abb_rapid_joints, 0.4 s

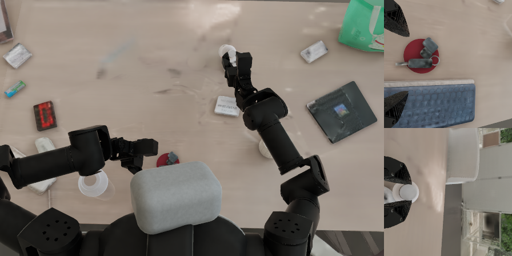R joints -40 -27 40 -78 -50 24 -22, 724 -178 156, 91 11 -40, 12 -99 0, 28. L joints -59 63 -84 -131 35 48 -29, 307 95 72, 0 -50 -87, -100 0 0, 92. Camera 11 -37 1274, 34 0 -94, 2 -100 0
T_ROB_R: MoveAbsJ [-39.8,-27.1,39.7,-78.2,-49.8,24.0,-21.7], vmax, fine, tool0;
T_ROB_R: g_MoveTo 27.7;
T_ROB_L: MoveAbsJ [-58.7,63.3,-84.1,-130.7,35.3,47.8,-29.0], vmax, fine, tool0;
T_ROB_L: g_MoveTo 92.4;

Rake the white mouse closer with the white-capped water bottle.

T_ROB_R: MoveAbsJ [-39.0,-27.9,39.3,-79.5,-50.3,24.1,-22.5], vmax, fine, tool0;
T_ROB_R: g_MoveTo 0.0;
